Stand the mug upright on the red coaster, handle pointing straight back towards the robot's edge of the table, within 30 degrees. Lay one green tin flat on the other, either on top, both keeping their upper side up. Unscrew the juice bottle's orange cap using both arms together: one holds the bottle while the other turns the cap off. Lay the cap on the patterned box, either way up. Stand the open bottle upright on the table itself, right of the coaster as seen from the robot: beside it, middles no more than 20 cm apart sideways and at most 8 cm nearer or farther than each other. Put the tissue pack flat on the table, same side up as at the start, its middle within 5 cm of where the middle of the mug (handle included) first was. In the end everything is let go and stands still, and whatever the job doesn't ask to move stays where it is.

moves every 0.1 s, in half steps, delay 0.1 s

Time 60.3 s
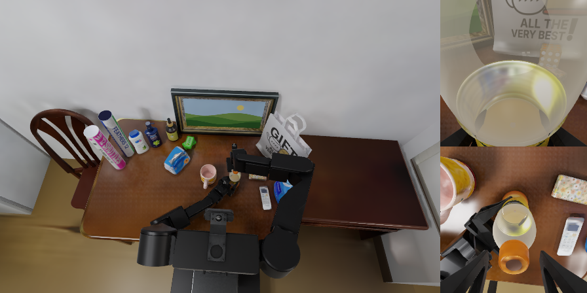C560 R527787375500600500599500512054e590716349 L530820379568518572573501431051e432792308

R498510498498500500460
R498510498498500500460
R500510498500502500460
R498510496500502500470
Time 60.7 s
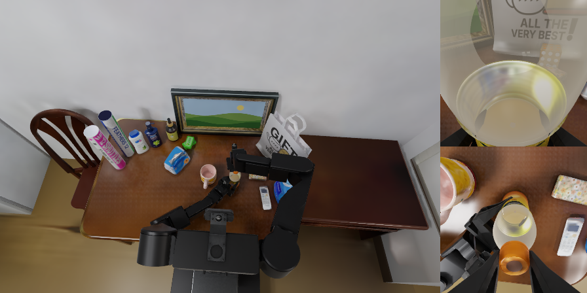C560 R527787376500600500599500512031e590716349 L530820379567518572573501431051e432792308

R498510496498500500470
R498508496498500500470
R498508496498452500490
R500506496498406500490
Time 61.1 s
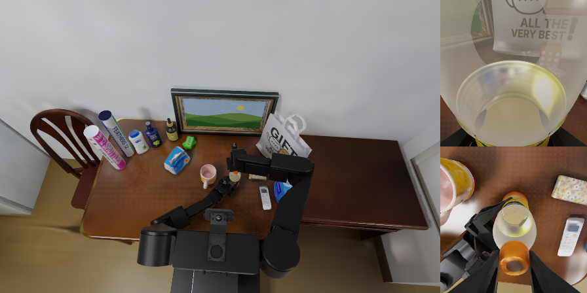C560 R526787377499600501597501525031e591714349 L529820380566518573574501432051e432792308

R510506491500392496490 L504498496
R510506491500392496490 L504500496
R512504493498394496490 L504498496
R512504495498396496490 L504500498
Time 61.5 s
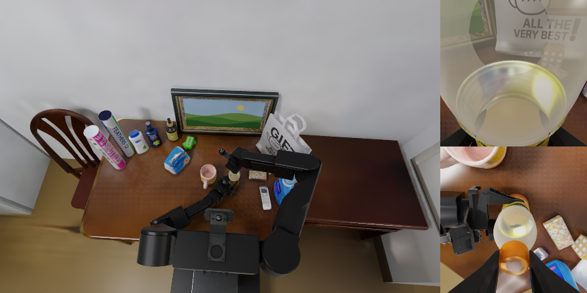C560 R526787376499600501555500583031e592707348 L529820379567517572573501432051e432792308

R512504499498396496490
R510502501500396496490
R508506504500396496490
R506508502498396496490e473518512
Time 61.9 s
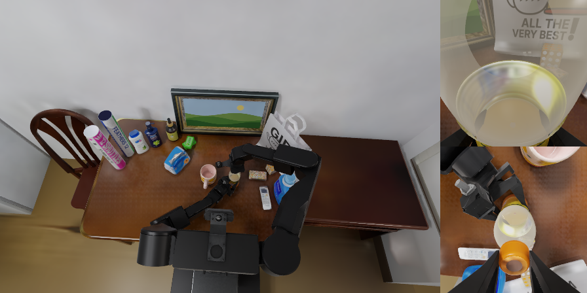C560 R526786375499600501475498597031e590703349 L529820379567518572573501432051e432792308

R504500502498444496490e486518507
R500488500496494502490
R502464498
R502442500
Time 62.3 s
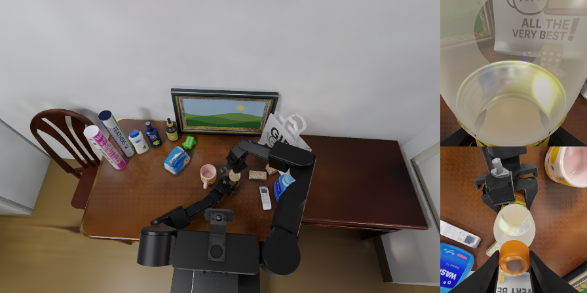C560 R527785376501600500444501583031e586703350 L530820379567518572573501432051e432792308

R502450504
R504472504
R506492498
R506494498
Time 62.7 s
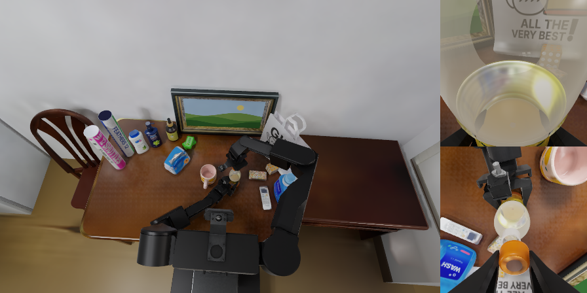C560 R526779376500600500444500583031e586698350 L530820379567517572573501431051e432792308

R506494498
R506494500
R506496498
R502496500
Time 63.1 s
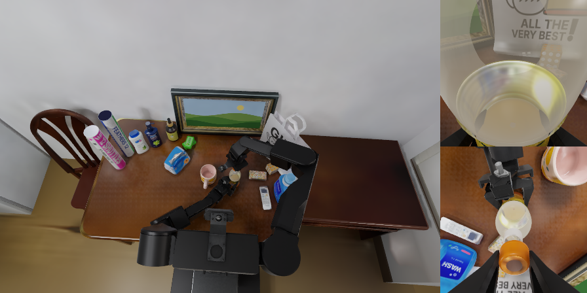C560 R527779376500600500444500583031e587698350 L530820379567518572573501431051e432792308

hold
R500496502
R500496502
hold
hold
